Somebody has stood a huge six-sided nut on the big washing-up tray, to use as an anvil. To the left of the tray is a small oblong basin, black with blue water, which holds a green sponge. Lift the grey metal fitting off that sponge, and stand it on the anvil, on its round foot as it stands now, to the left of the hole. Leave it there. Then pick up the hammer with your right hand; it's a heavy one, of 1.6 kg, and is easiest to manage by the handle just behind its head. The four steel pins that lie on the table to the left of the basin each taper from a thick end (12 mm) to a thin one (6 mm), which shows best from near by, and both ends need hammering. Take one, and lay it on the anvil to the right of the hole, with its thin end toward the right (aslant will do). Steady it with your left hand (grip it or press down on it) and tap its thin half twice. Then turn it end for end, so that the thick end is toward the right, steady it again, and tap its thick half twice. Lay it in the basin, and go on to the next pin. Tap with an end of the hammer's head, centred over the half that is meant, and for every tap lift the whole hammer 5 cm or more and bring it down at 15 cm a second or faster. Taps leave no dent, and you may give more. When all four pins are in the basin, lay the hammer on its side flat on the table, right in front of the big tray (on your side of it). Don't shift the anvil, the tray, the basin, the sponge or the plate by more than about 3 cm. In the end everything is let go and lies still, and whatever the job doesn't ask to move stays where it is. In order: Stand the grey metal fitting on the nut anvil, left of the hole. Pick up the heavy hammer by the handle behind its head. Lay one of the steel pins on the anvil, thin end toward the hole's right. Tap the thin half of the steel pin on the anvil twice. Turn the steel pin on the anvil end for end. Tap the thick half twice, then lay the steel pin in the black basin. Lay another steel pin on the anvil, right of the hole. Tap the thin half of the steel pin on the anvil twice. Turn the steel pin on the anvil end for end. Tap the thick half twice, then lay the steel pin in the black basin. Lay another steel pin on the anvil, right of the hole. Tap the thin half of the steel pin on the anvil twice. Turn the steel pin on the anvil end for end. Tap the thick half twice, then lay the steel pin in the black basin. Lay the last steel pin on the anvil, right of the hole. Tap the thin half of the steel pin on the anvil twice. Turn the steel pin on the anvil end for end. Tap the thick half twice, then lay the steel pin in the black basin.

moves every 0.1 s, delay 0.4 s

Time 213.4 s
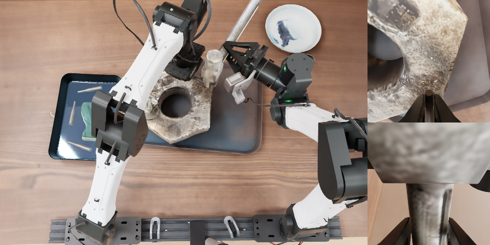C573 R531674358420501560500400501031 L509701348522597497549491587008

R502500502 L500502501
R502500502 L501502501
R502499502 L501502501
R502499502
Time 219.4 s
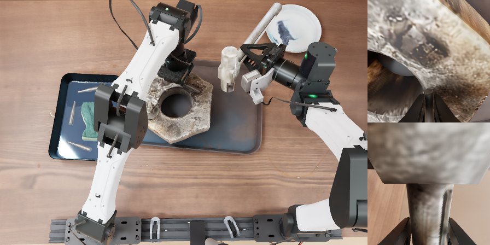C573 R542675356424520561492403522031 L503709346517597485550505587008

R490501466492507488490 L452455501510490500492
R492501467490509489490 L451462498507487501492
R492499470490510490490 L451468496505485502492
R492495473490512492490 L452473495505483502492
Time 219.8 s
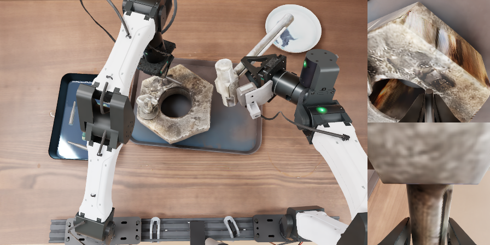C573 R541671343437541566474409532031 L488703350516598487546504589008

R492489476490513494490 L452474495506481501492
R492487478491515496490 L452477493508481501492
R492488478490516496490 L453480492509482501492
R491494476488517496490 L455485489509483502492
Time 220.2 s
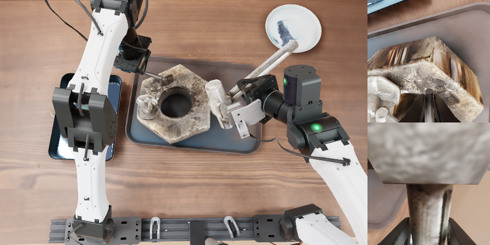C573 R540677330454563562461422550031 L473699350516598490534504594008

R492501475487518496490 L457489489509484502492
R491508476486519496490 L458492488509485502492
R491515476483521494490 L459494488509485501492
R489523476482521493490 L459494488509486502492
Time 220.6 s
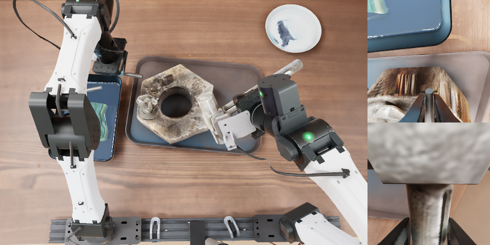C573 R537676320469576557459436565031 L459701350516599496517501598008

R488528475482522492490 L459494488510486502492
R488530474482521492490 L460495489510486502492
R488531473482520492490 L460495488509486502492
R488532473484519491490 L467500490506488502492
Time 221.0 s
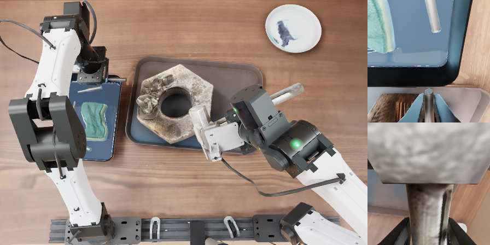C573 R533676309480586547465449578031 L446708348515599504503496600008

R488534472484518491490 L474505491503490502492
R488536471484516490490 L484508494500494501492
R490537469483515490490 L491514494496496500492
R491539468483514490490 L494520494494497499492
